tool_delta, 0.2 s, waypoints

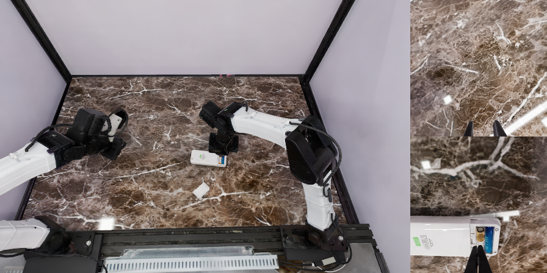R 77 791 415, -4 100 3, 99 4 -10, 0. L -268 702 401, 27 81 51, 88 0 -47, 21. Camera 838, 2 85 53, 100 -2 0

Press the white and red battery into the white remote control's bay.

R503499494500501500500 L500499500500500500499
